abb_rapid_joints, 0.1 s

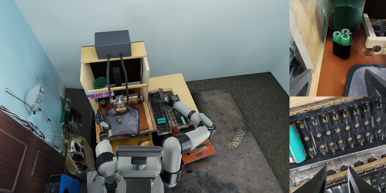R joints -53 48 -61 -97 -3 34 -59, 495 -181 122, 11 14 -98, 99 -2 11, 26. L joints 34 5 13 -136 3 30 -1, 453 308 91, 92 23 -33, 25 -97 0, 65. Camera -193 -10 1291, 56 -1 -83, 1 -100 2
T_ROB_R: MoveAbsJ [-53.0,48.4,-61.0,-97.0,-3.1,33.9,-58.6], vmax, fine, tool0;
T_ROB_R: g_MoveTo 25.8;
T_ROB_L: MoveAbsJ [34.5,5.0,12.8,-135.5,3.0,30.1,-0.8], vmax, fine, tool0;
T_ROB_L: g_MoveTo 65.1;

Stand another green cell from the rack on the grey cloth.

T_ROB_R: MoveAbsJ [-56.2,42.7,-62.1,-84.3,-14.1,27.4,-67.3], vmax, fine, tool0;
T_ROB_R: g_MoveTo 25.1;
T_ROB_L: g_MoveTo 65.7;
